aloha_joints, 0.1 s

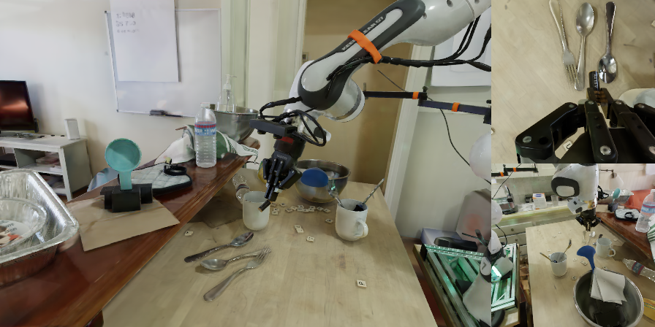R joints -117 8 106 -139 23 145 101, 520 -45 152, 22 31 -92, 76 -65 -4, 13. Camera 407 605 458, 26 -91 -32, -96 -28 3
[-2.043, 0.136, 1.854, -2.434, 0.403, 2.532, 1.759, 0.15]

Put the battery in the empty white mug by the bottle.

[-2.225, -0.350, 1.941, -2.074, 0.472, 2.184, 1.745, 0.00]
